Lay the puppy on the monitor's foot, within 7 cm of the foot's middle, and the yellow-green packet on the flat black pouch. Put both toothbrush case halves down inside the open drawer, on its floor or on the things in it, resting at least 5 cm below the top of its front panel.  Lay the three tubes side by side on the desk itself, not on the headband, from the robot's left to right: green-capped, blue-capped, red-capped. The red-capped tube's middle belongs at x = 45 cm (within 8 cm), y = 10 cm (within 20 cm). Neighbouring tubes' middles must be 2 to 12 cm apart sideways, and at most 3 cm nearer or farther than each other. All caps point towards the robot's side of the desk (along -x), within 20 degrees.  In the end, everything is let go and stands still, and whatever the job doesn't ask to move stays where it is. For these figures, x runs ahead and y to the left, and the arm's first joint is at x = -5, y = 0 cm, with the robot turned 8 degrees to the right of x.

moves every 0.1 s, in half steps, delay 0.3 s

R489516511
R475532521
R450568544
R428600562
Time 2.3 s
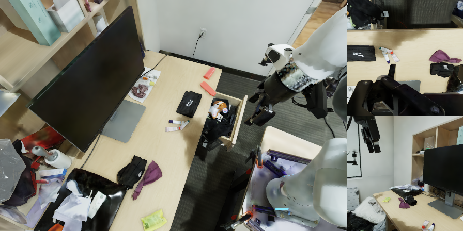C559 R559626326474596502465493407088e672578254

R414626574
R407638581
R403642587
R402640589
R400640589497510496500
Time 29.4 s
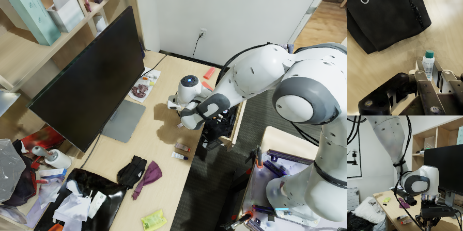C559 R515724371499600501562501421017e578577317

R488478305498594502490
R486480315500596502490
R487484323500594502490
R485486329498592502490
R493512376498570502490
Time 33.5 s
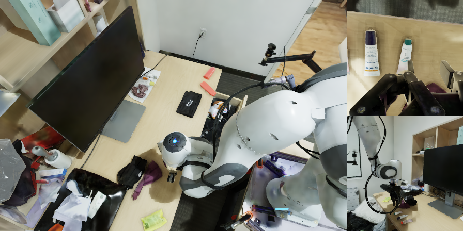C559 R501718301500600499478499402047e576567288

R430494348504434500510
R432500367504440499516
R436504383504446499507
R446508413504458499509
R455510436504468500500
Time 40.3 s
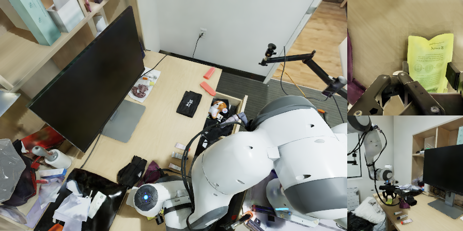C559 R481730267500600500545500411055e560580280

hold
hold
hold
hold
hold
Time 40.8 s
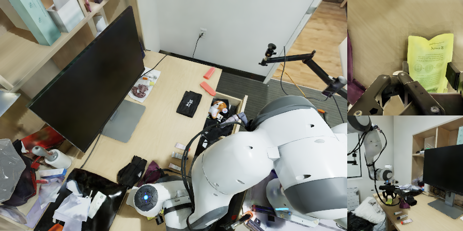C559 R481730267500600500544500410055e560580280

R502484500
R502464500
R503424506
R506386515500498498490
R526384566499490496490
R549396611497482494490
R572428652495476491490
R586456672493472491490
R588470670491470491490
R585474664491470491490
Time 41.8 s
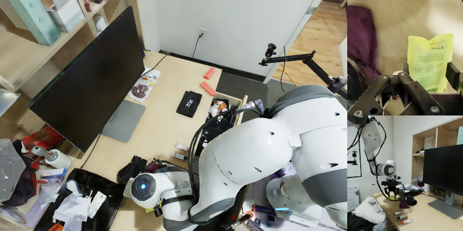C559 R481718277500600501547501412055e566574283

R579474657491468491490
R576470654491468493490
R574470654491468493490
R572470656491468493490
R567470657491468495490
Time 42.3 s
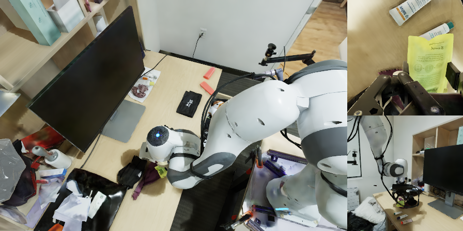C559 R494717312505600500560496420055e573571295

R561470661489468495490
R557474662489468495490
R552478664489470495490
R548486663487470494490
R548490665487468494490
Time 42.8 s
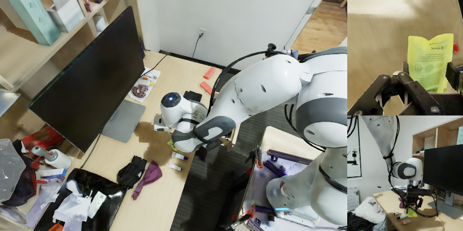C559 R508716344510599498573492432055e578571306

R546492669487468494490
R546492671486468496490
R543492673488468497490
R543494673488466497490
R530516635488472497490
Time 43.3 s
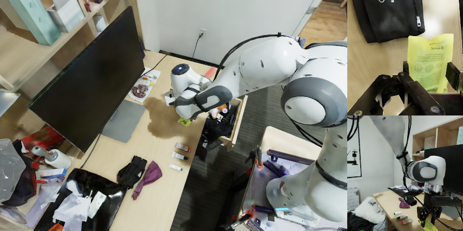C559 R520715376514599496582486445055e580576317

R516540599490478497490
R500546552492484499490
R489542523492488499490
R487526508494492499490
R487510504496492501490
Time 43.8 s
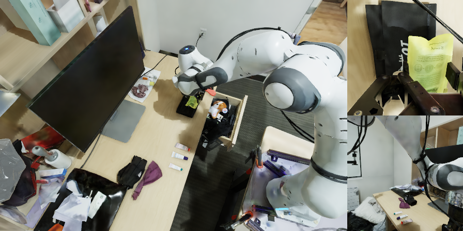C559 R529718403517598494588482457055e581585330

R488496503496492501490
R490494499496494501490
R490494499496494501490
R492494499496494501490
R492494497496494501490
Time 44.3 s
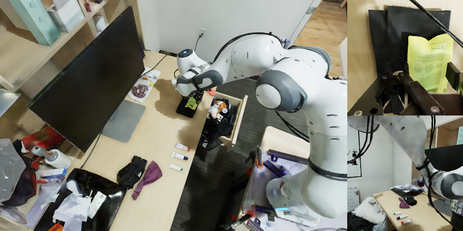C559 R529724405518598494589481459055e579591333

R492492497496494501490
R492494497496494501490
R495494495
R495494495
R497494496
R499496496
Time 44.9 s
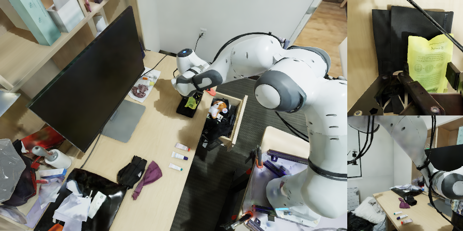C559 R528724405518598494590481461055e578591334

R500496498
R500498498
hold
hold
hold
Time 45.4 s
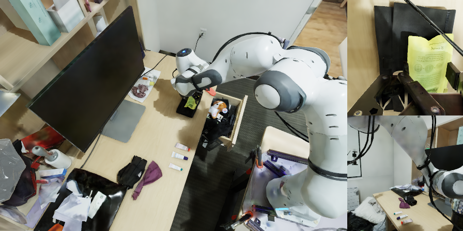C559 R528724405518598493591480462055e578591334

hold
hold
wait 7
R502496500500500500519
R502496500500500500519
R502496500500500500519
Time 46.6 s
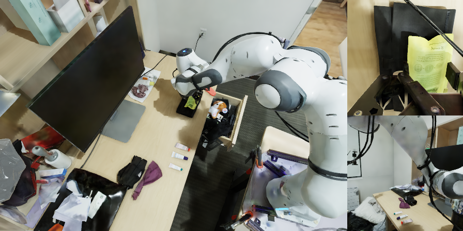C559 R528724405518598492590481462055e579591334

R500494498500500500512
R498474500
R496456500
R538438499507500507500
R579428500516500514500
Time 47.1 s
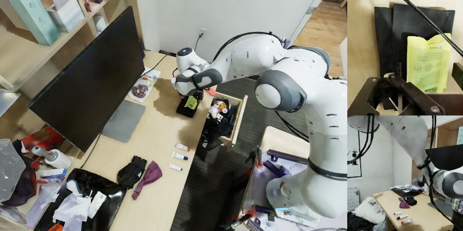C559 R528723405518598492590481462074e579590333

R634448492525500523507
R676470481531500528507
R701488470535500528509
R708498463537500531500
R689520467534510534505
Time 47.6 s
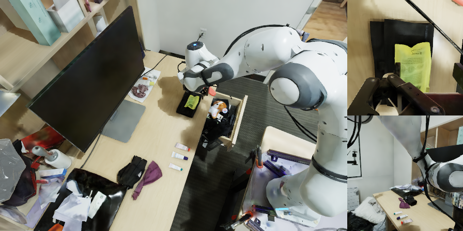C559 R536715409510599500592491461078e586582330

R670538475532520538500
R626570491525536539500
R590596507517548540500
R547620524507556541500
R518636536501558544500
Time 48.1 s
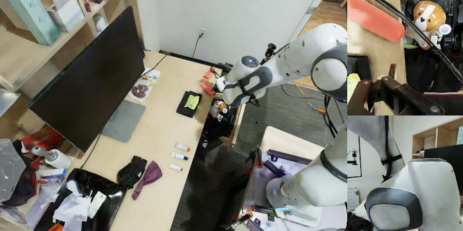C559 R572718407489597521588519456087e606572327

R501632542497556544500
R492624547495554542500
R488598545496544534500
R485574538497534526500
R482546530500522518500
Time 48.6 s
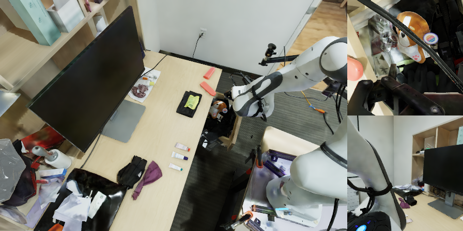C559 R584736408476593529564538433087e625585342

R483526522501514512500
R484514516501510508500
R488508513501508506500
R491508509501506504500
R493510507501506504500
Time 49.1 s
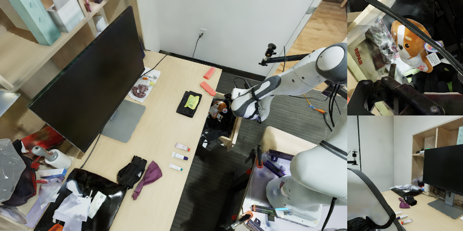C559 R584747412470590531548542423087e634599350

R493510505
R498510504
R500508502
R504504502
R504502500
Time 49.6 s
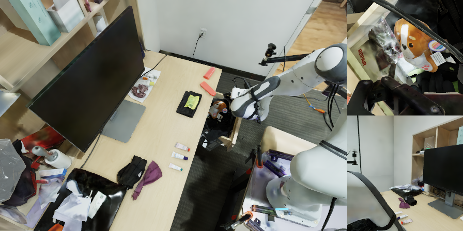C559 R582747413469589532545544422087e634600351

R506498501
R504498499
R502498498
hold
hold
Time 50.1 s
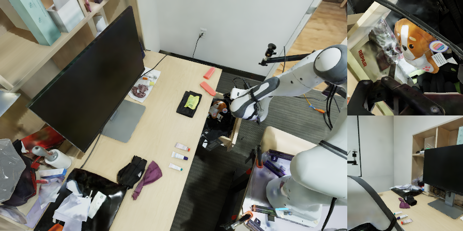C559 R582748413469589533544544422087e634602351

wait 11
R502498496
R502500496
hold
hold
hold
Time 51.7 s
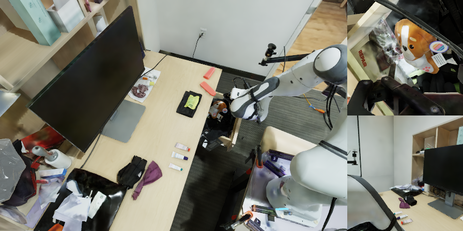C559 R582748413469589533545544422087e634601351

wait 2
R495508507
R490518515500498498500
R481538520500494496500
R473558527503492494500
R464576532503490494500
R459590535503488494500
R459594537501490494500
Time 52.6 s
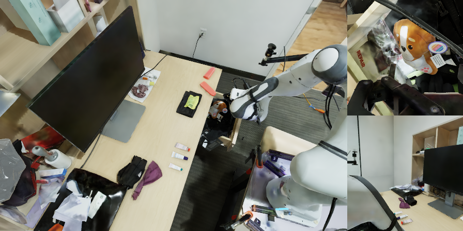C559 R582749413470590532547543423087e632602352

R463594538501492492500
R467590536499494492500
R470584535497496492500
R472580531495500491500
R474576531495502493500
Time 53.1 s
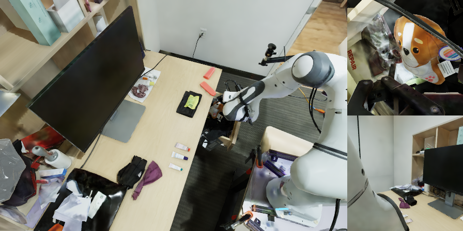C559 R576760417473591531554541426087e623610356

R479570526495502493500
R483566522495502493500
R490560515497502496500
R493552509
R496544501
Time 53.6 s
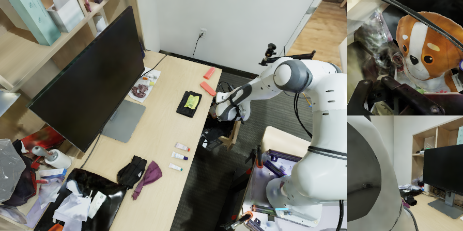C559 R572769421477593529557537426087e613618358

R500538498
R500532496
R500528498
R498528498498502500460
R498528498498502500460
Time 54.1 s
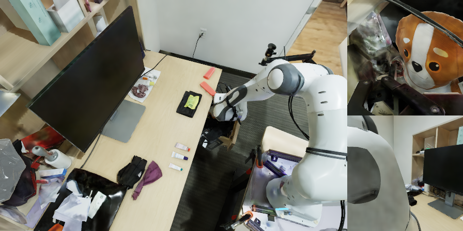C559 R571772423479594528557535426087e609621358

R498528498498502500460
R498524500498500500460
R498518500500500500460
R500514500500498500460
R502514496498498498460
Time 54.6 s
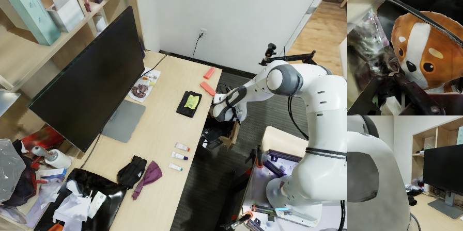C559 R571774422479594528556535425060e609622359

R502514496498498498460
R503514494
R503512494
R505512495
R505512493
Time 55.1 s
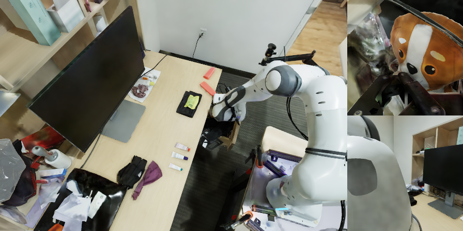C559 R570774423479594528556535425055e609623359

R505512493
R505512493
R505512493
R505512493
R505512493
R505512493
R505512493
R505512493
R507504491500498502490
R512496487
R519476480503498506490
R525458473505498511490
R535434464506496513490
R537412460506494513490
R538386456506494513490
R534368450507492511490
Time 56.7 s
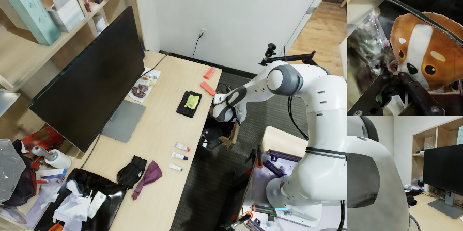C559 R572774422478593529555537425055e611622359

R529354443505492509490
R528346437503492506490
R520336432503492504490
R513326429502494502490
R503318426
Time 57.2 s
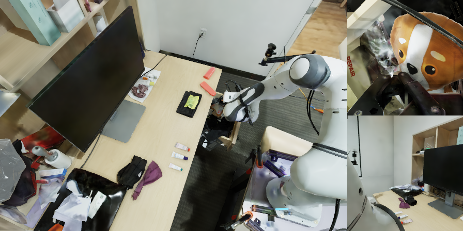C559 R578760419472590532552543426055e625611356

R497314423
R490316418498494498490
R486318416498494498490
R457344410500490496490
R431368409502486496490
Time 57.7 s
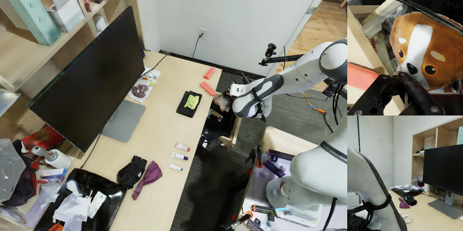C559 R577733412468589534551546428054e630590345

R394414410504480497490
R367448417504478499490
R352472425506476499490
R341482436508476501490
R339484450512478503490
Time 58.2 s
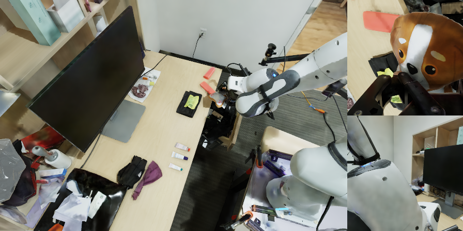C559 R562710401463587532555548432054e626572329

R336482460514480504490
R335484466515480506490
R331486467515480508490
R329490469513478510490
R330494471513478510490
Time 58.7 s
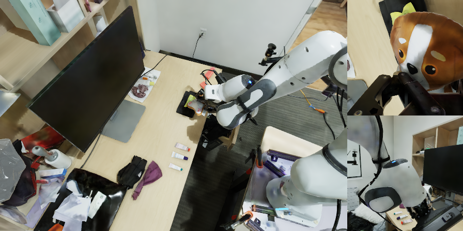C559 R531708388458586528565550443054e609572328

R330496473513478510490
R328498475515480510490
R330500475517480510490
R330502477517480510490
R339506482517480512490
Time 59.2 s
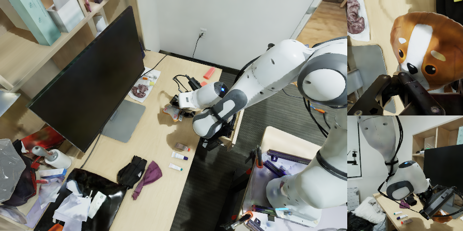C559 R498707380450583526570556456054e591577326

R344510489515482512490
R357520499514484514490
R364526506514488514490
R372534510512490516490
R377536513512492518490
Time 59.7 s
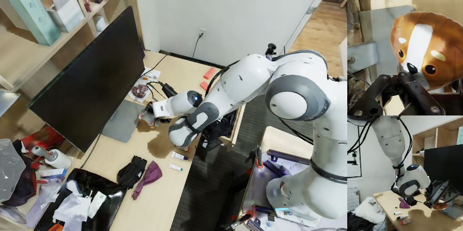C559 R468708372442578524571563467054e574586324

R385536516510492517490
R391536521510492515490
R408530527511494511490
R420524530509496509490
R436518530507496505490
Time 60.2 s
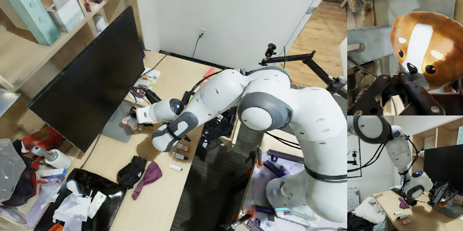C559 R446714370435573523567569472054e562601325

R444514527508496503490
R459508525506496503490
R469506522506496503490
R480502518504496500490
R490498515
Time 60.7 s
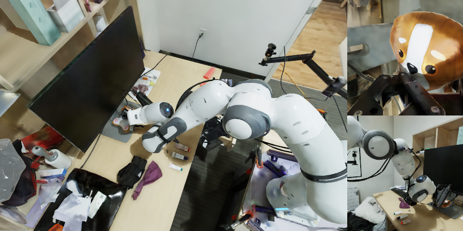C559 R433720372432569524564572474054e556614325

R495494511504496500490
R497492508506496501490
R499494506504496499490
R501494506504496499490
R501494506
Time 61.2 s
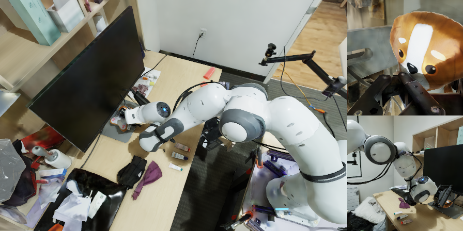C559 R430721374432569525564573474054e554618325

R503496504
R504498502
hold
hold
hold
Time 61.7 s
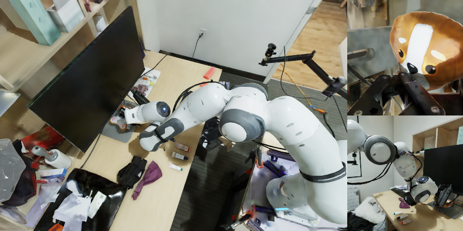C559 R430720375431568525564573476054e554618325

hold
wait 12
R502500496500500500522
R502498498500500500522
R500496498500500500522
R500496500500500500515
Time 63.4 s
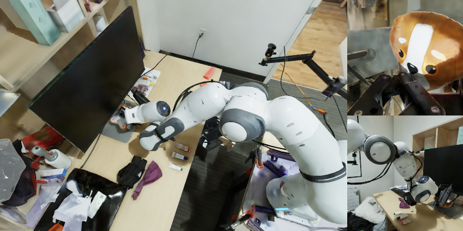C559 R430720375432569525565573476054e554618325

R508492497500500500506
R519488492
R540474485
R559460479
R591446485497502494500
